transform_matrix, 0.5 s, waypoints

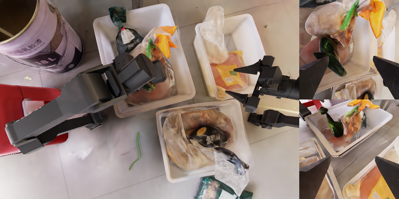R 153 -128 287, 32 69 -65, 91 -42 1, 86. L 167 192 280, 42 -41 -81, 21 -82 53, 86. Camera 38 197 723, 11 -4 -99, 0 -100 4
right matrix: 0.263 0.910 0.322 0.153 0.589 -0.415 0.693 -0.128 0.764 0.008 -0.645 0.287; gripper: 0.086
left matrix: 0.883 0.211 0.419 0.167 0.391 -0.824 -0.409 0.192 0.260 0.525 -0.810 0.280; gripper: 0.086

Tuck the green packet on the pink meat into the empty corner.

right matrix: 0.263 0.910 0.321 0.152 0.589 -0.415 0.693 -0.128 0.764 0.007 -0.645 0.287
left matrix: 0.574 0.700 0.425 0.136 0.819 -0.487 -0.305 0.203 -0.006 0.523 -0.852 0.285
